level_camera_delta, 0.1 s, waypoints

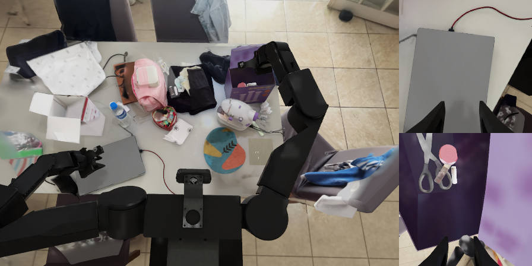R 278 922 632, 11 94 33, -13 -31 94, 26. L -410 962 199, 38 90 20, 48 -1 -88, 34. Camera 1172, 0 95 32, 100 0 0

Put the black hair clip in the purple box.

R510512508499501498496 L500499500501500499501
